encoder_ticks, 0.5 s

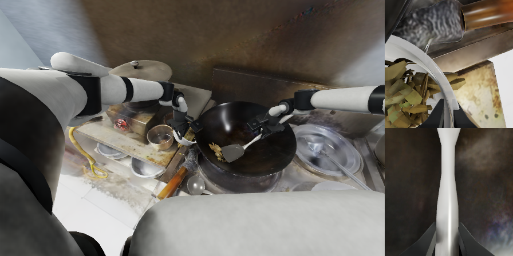R joints -62 53 -78 -81 -4 -3 -57, 484 -260 160, -3 12 -99, 94 34 1, 15. L joints -70 23 -85 -64 -1 -10 -77, 483 110 175, -31 6 -95, -70 66 27, 6. Torso joints 689. Base. Camera 65 55 678, 68 0 -73, -3 -100 -3
1347,2646,1158,1131,2001,2010,1400,15,1249,2308,1080,1316,2041,1932,1171,6,689,0,0,2048

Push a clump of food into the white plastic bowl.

1361,2649,1163,1121,2017,1997,1433,0,1249,2308,1080,1316,2041,1932,1171,0,689,0,0,2048
